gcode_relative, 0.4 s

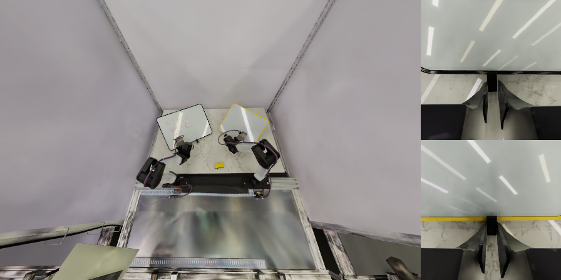R 329 -211 25, 66 -53 -54, -60 -80 4, 13. L 281 283 33, 74 42 -52, 50 -87 0, 14. Camera -165 16 949, 50 2 -86, 1 -100 -2

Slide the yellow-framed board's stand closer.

T1 G91 G1 X-2.2 Y-0.6 Z0.1 A0.0 B-0.3 C-0.3 S0.0
T2 G91 G1 X-0.6 Y-0.4 Z0.2 A0.1 B0.0 C-0.6 S0.0
